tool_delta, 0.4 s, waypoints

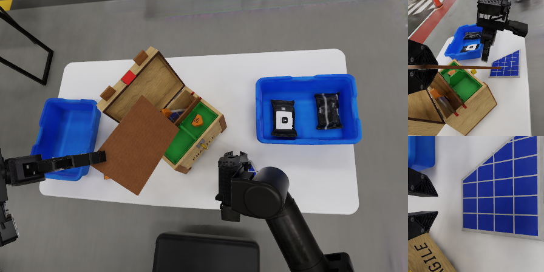R -26 771 124, 3 91 41, -100 0 7, 22. L -332 491 85, 64 71 27, -76 64 11, 5. Camera 855, -17 96 24, 99 17 0

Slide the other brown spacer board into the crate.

R500500500500500500501 L468491533481491552495
